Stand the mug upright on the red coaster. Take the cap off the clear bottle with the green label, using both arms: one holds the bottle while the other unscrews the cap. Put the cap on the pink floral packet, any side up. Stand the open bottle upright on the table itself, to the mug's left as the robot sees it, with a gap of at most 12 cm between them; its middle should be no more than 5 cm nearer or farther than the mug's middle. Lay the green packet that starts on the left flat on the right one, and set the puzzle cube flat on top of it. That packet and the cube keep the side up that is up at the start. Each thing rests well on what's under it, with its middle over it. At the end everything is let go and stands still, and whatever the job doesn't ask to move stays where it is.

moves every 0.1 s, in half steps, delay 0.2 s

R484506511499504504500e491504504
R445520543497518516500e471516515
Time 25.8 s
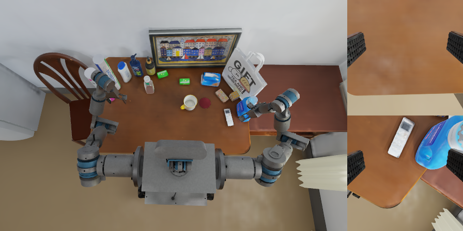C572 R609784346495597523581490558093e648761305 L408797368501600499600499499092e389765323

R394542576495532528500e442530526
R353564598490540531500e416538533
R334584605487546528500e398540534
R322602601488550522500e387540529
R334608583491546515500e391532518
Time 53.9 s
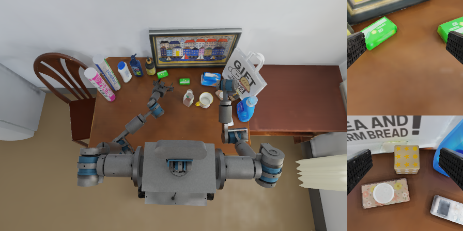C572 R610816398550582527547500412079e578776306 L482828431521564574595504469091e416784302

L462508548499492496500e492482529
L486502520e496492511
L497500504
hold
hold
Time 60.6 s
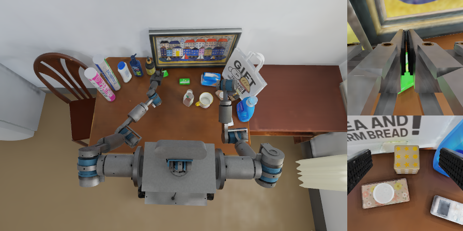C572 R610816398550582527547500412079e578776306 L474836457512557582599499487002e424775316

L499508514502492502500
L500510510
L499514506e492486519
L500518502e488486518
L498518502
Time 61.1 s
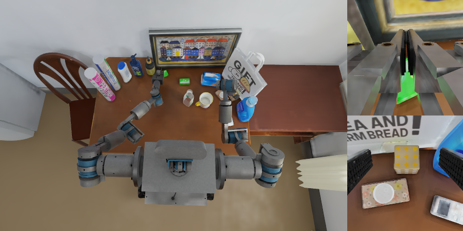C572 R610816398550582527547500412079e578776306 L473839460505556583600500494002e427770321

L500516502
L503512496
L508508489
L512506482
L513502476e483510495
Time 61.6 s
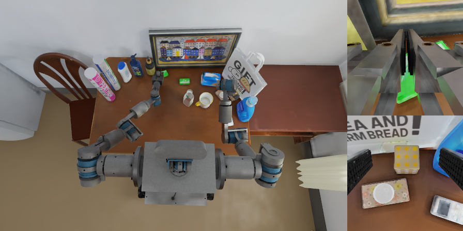C572 R610816398550582527547500412079e578776306 L473843460505556583600501494002e426769323

L513500474e478510496
L509502475
L511504474
L513502474
L513502476
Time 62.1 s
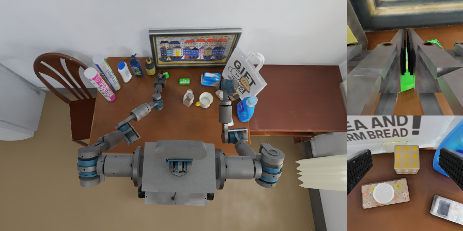C572 R610816398550582527547500412079e578776306 L477843453505556583600500494002e424772320

L513502476e489506496
L507482483e482504501
L499460496
L498456469492496499540
L501454443484492499540
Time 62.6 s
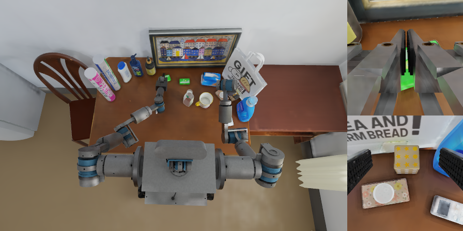C572 R610816398550582527547500412079e578776306 L479839448505556583600501494002e422774318

L503468443484490499540
L502476458488494500540
L502486478494498499540
L499498496500498500534
L498502500500500500519
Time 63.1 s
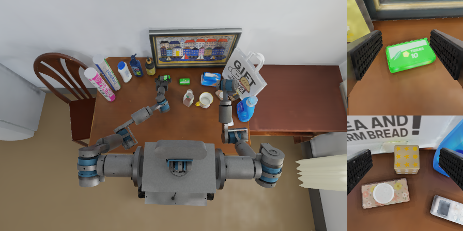C572 R610816398550582527547500412079e578776306 L480829438501564577600500499074e421776316

L500500500500500500508
hold
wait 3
L502510500498496500500
L504520499498490500500
L509522498498488502500
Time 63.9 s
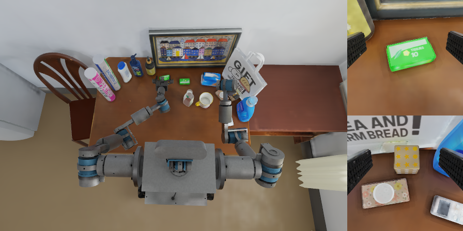C572 R610816398550582527547500412079e578776306 L479831437500565576600500500091e423775316

L509522498498488502500
L508520500498490500500
L508522500498490500500e527480517
L508522501498488500500e527474521
L506520503498490502500
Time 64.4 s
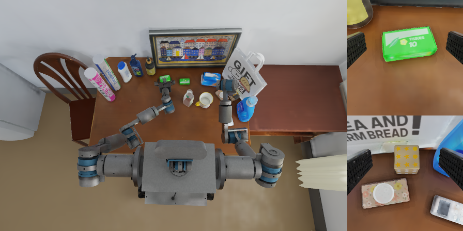C572 R610816398550582527547500412079e578776306 L481838437491566574599500512091e431773317

L505516507
L502516511
L500516512
L498516512
L500514512
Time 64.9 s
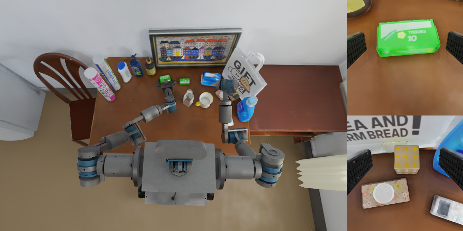C572 R610816398550582527547500412079e578776306 L481843438487567573599501516091e436768321

L499516514
L499514514
L499514514
L500508508500500500460
L500502500500500500460
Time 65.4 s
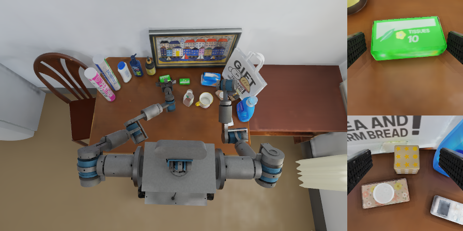C572 R610816398550582527547500412079e578776306 L480848442487567573599501516091e439765323

L502500500500500500460
L500500500500500500460
L500500500500500500460
L498502500500500500460
L502480500
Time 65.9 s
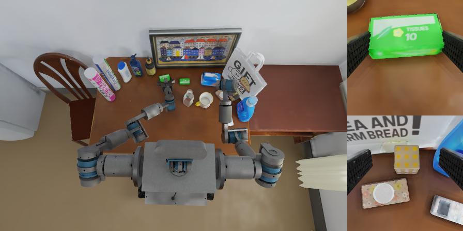C572 R610816398550582527547500412079e578776306 L481848442487567573599501516078e439764324

L504460503
L520446514500510500490
L532438526502522500490
L537436531502526498490e463492522
L539436532500524498490e468482529
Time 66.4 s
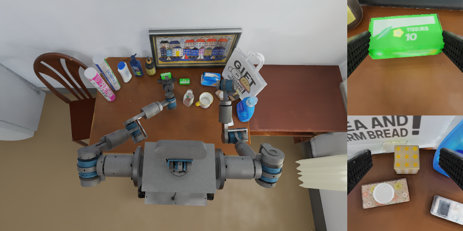C572 R610816398550582527547500412079e578776306 L486836446495567574600501505078e436764325

L532448526500518498490
L523462519502514498490
L512480510502508500490
L502496502
hold
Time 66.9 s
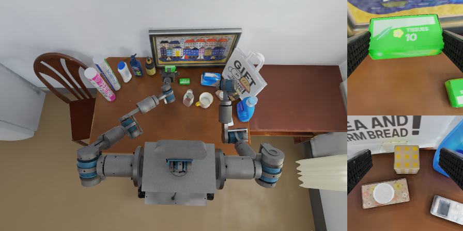C572 R610816398550582527547500412079e578776306 L492826451506566575600501492078e431761329

hold
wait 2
L507506497498504500490e498502500
L525518486496514501490e494504499
L548530474494528501490e489510496
L564538463494538501490e483514493
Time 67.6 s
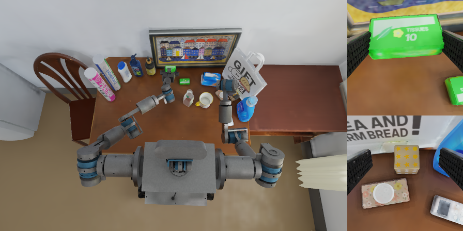C572 R610816398550582527547500412079e578776306 L495827450509567574599501487078e430762329

L574538455496542499490e481514492
L574532453498542500490e481514492
L572522453500540498490e483512493
L563514457503536494490e481512492
L545508468503526494490e485510493
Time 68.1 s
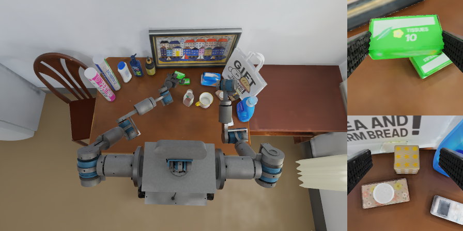C572 R610816398550582527547500412079e578776306 L514835439535569563586502450078e426765327

L526504479503516496490e493506497
L509500494e498502500
hold
hold
hold
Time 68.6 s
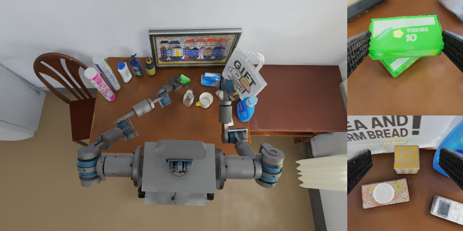C572 R610816398550582527547500412079e578776306 L520836434545567559579501438078e424766327

hold
L502508502498504500490
L504518503498508500490
L503518505500510500490
L503520505500510500490
L501516506e512496500
L501512504e514504492
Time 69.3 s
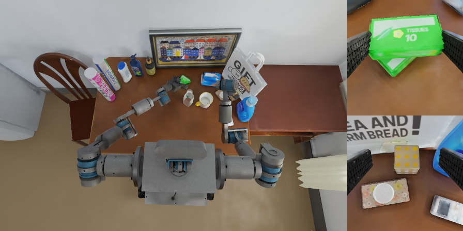C572 R610816398550582527547500412079e578776306 L521841434549568555574500433078e424764328

L502512500
L500512498
L500508500500502500516
L500502500500502500516
L500498502500500500514
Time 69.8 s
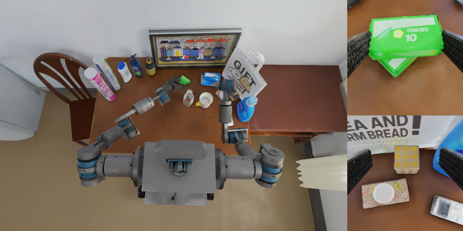C572 R610816398550582527547500412079e578776306 L521844435550568554573500432083e426764328

L500500500500500500505
hold
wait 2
L490476490
L481452480
L459436468
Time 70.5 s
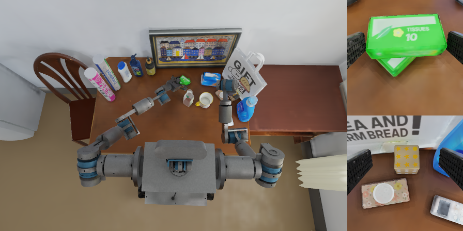C572 R610816398550582527547500412079e578776306 L521841434551567554573500432091e422765327

L447426457e431536469
L436426453e433534465
L434434451
L440426454
L437430456
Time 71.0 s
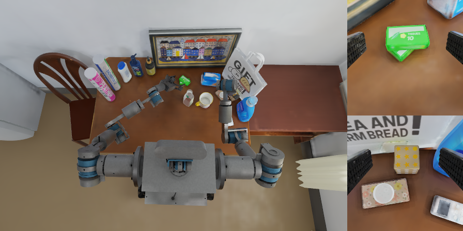C572 R610816398550582527547500412079e578776306 L509821423551567554573500432091e406771322

L440424454
L437428456e450502482
L450444464e466502483
L462460473
L482480486
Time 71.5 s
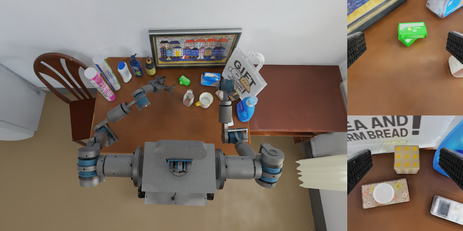C572 R610816398550582527547500412079e578776306 L493801412551567555573500432091e392771319

L496496497
hold
hold
R500526500501502494500e499508486
R497574495507502487500e496526458
R494584491507500485500e496530448
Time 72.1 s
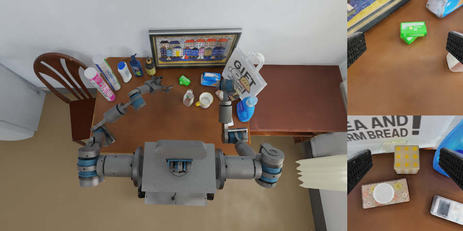C572 R610819399553580529546502411079e578777304 L490799410550567555573501432091e389771318

R496546491501498492500e497514473
R498510498
hold
hold
hold
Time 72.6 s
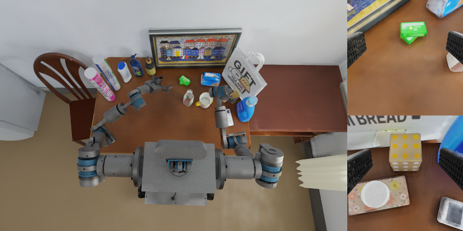C572 R609828397557577530546500411079e578780299 L490799410550567555573501432091e389771318

R504510503
R509520506
R511522504
R513524505
R513524505e526504505
R513524507e528504505
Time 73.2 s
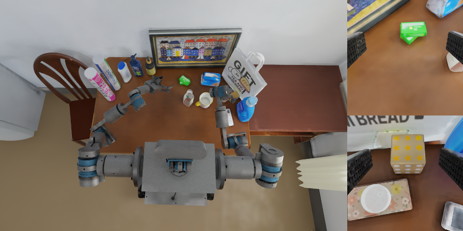C572 R611832399557576531547501412079e579780299 L490799410550567555573501432091e389771318

R513522507
R511520506
R511520506
R513520507
R513520505
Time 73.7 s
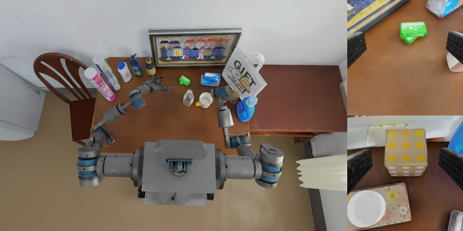C572 R614838400557577530546500411079e583781299 L490799410550567555573501432091e389771318

R513520507
R507512503500500500460
R502502500500500500460
R500500500500500500460
R500500500500500500460
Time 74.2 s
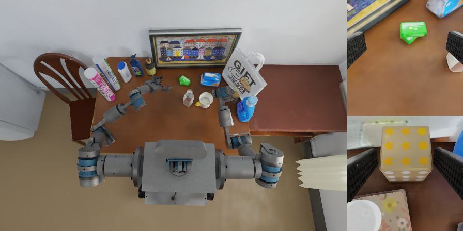C572 R617842401557577530547500412053e585781299 L490799410550567555573501432091e389771318

R500500500500500500460
R500500500500500500460
R493476497
R487450493
R469426502500490500490
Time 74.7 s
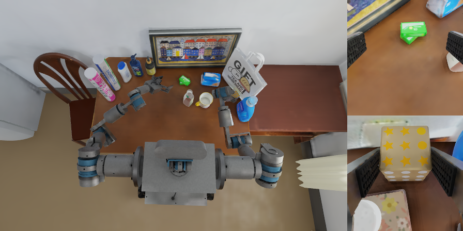C572 R616841400557577530547500411053e584781299 L490799410550567555573501432091e389771318

R453416510500482500490
R444414518502474500490e502498509
R439416523502468500490e508496512
R438418525500468500490
R438416527500468500490
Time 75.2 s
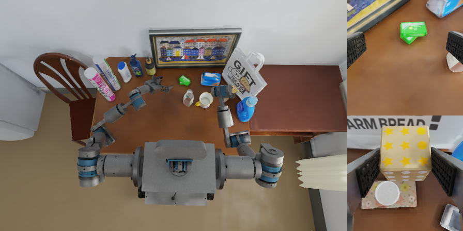C572 R604820403550577540563500422053e583780301 L490799410550567555573501432091e389771318

R436416527502468502490
R438418525502470502490
R438420525502470500490
R438416525502468500490e504472542
R452436519500476500490e509474538
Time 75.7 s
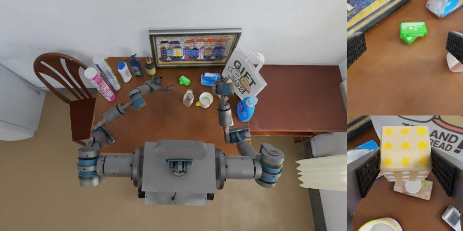C572 R588798410536577553583500444053e582776307 L490799410550567555573501432091e389771318

R468452516500484500490
R484476507500492500490
R496492501
hold
hold
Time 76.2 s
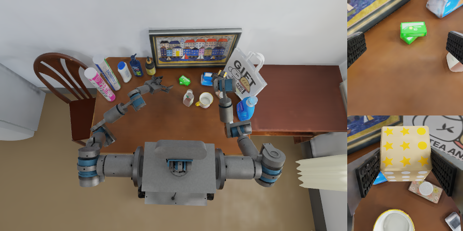C572 R580787413528577558590500456053e582772314 L490799410550567555573501432091e389771318

hold
R495504503500496500490e502502498
R481512513496486497490e504500501
R463524524493474495490e505496505
R445536532489462494490e506494509
R430546538487454493490e506492511
R418554537487448493490e508492512
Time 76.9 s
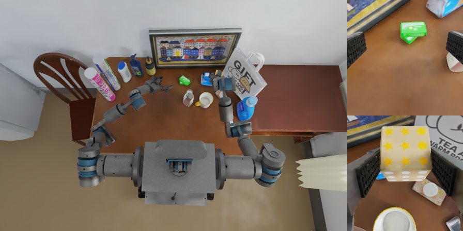C572 R572792417519579558596495474053e583771314 L490799410550567555573501432091e389771318

R408560535487442495490e512492514
R403562530488440498490e513490515
R402560524491440502490e512492512
R403558520495442507490e514490513
R410548515499448508490e513490515
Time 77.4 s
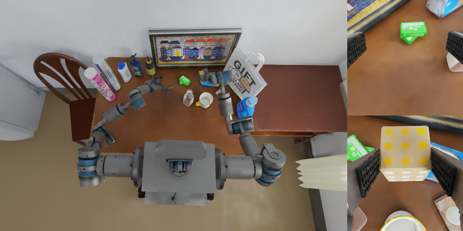C572 R547808426491585552595491530053e586768318 L490799410550567555573501432091e389771318

R418540515500454510490e512488514
R428534515502460513490e512488514
R442524517506466513490e512488512
R456516518506474513490e510490512
R466510518506480511490e508490510
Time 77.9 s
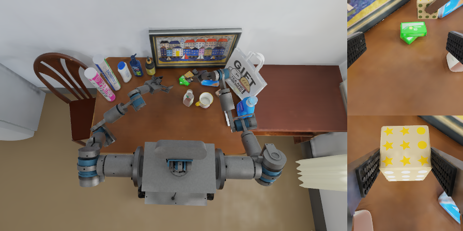C572 R525819430462582543574498568053e589766321 L490799410550567555573501432091e389771318

R476506518506486511490e506492509
R485504513504492509490e505494505
R494502509503496505490e503496505
R499498506e502496502
hold
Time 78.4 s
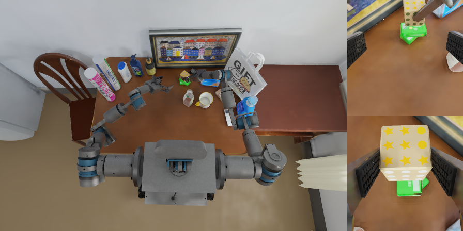C572 R519821434450576542565501576053e591764323 L490799410550567555573501432091e389771318

hold
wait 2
R500510500
R502520498
R504524499
R504524499
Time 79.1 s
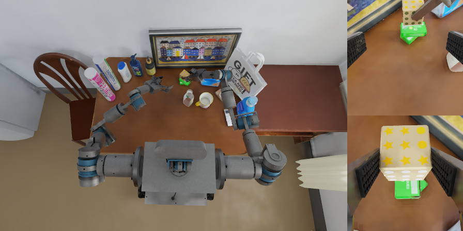C572 R520821434450576542565500576053e591764323 L490799410550567555573501432091e389771318

R504526501
R504526501498500498490
R502518498
R502514500
R500514500
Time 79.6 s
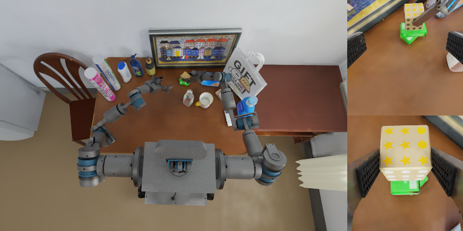C572 R522830434451577541565501576053e591765323 L490799410550567555573501432091e389771318

R498516500
R498508500500500500528
R500502500500500500528
R500500500500500500525
R500500500500500500508
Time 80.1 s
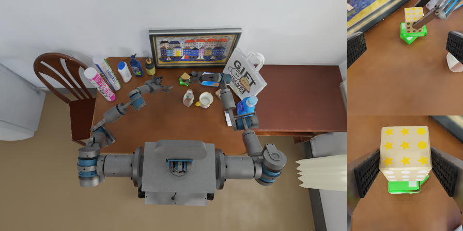C572 R522831434451577542565500576073e590765322 L490799410550567555573501432091e389771318

hold
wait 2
R505482495
R510464490
R519444485
R528430481e514508492
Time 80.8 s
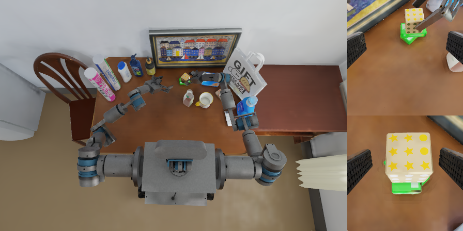C572 R522825433451577541565500576079e592766322 L490799410550567555573501432091e389771318

R536426480e516508493
R541430479
R534444484
R526458491
R513480494
